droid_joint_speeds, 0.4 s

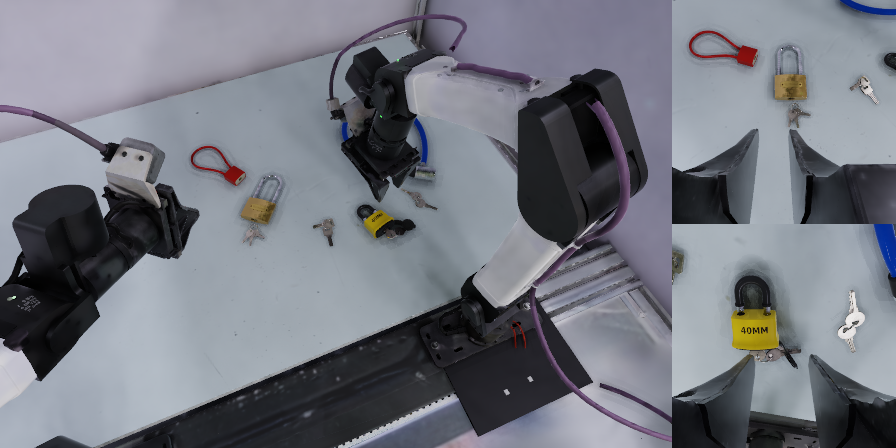R joints 11 90 64 -54 -2 -7, 273 -252 86, 19 6 -98, 30 -95 0, 40. L joints -39 63 40 1 0 0, 279 77 194, 72 -60 -36, -64 -77 1, 21. Camera -111 -10 700, 48 -18 -86, -37 -93 -1

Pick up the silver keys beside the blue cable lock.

[-0.32, 0.02, 0.00, 0.09, -0.13, -0.55, 0.54, 0.00, 0.00, 0.00, 0.00, 0.00, 0.00, 0.75]
